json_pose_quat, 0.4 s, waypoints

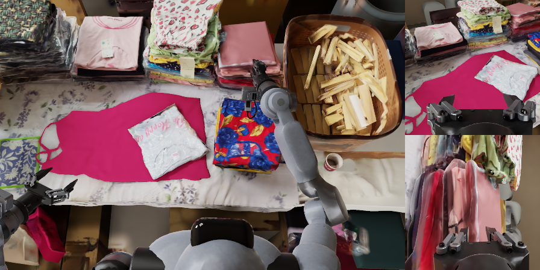R 762 -146 225, 87 14 -47, 47 7 88, 32. L 291 452 277, 75 -30 -58, -37 -93 0, 90. Camera -14 29 1248, 42 1 -91, 3 -100 1
{"right": {"position": [0.762, -0.146, 0.225], "rotation": [0.333, 0.558, 0.652, 0.391], "gripper": 0.032}, "left": {"position": [0.291, 0.452, 0.277], "rotation": [0.087, 0.874, -0.169, 0.447], "gripper": 0.090}}

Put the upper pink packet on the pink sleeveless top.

{"right": {"position": [0.765, -0.145, 0.217], "rotation": [0.334, 0.557, 0.652, 0.392]}}
